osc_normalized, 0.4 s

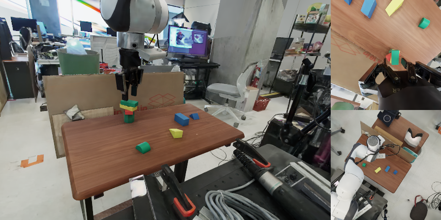R 693 106 102, 2 0 -100, -63 78 -1, 58. Camera 114 315 319, 77 -50 -40, -50 -86 9

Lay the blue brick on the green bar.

[-0.233, -0.535, -0.110, -0.001, 0.000, -0.348, -0.34]
